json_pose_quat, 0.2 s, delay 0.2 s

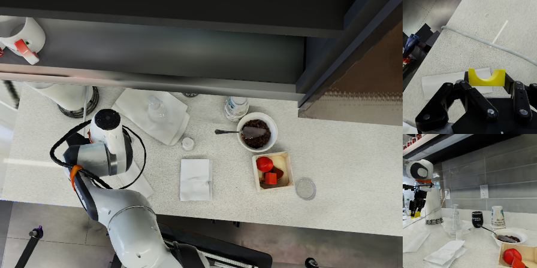R 310 404 151, -24 22 -94, 73 68 -2, 62. Camera 232 20 1462, 19 5 -98, 27 -96 0
{"arm": {"position": [0.310, 0.404, 0.151], "rotation": [0.157, -0.394, -0.904, -0.055], "gripper": 0.062}}

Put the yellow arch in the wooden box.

{"arm": {"position": [0.324, 0.333, 0.155], "rotation": [0.157, -0.398, -0.901, -0.072], "gripper": 0.022}}
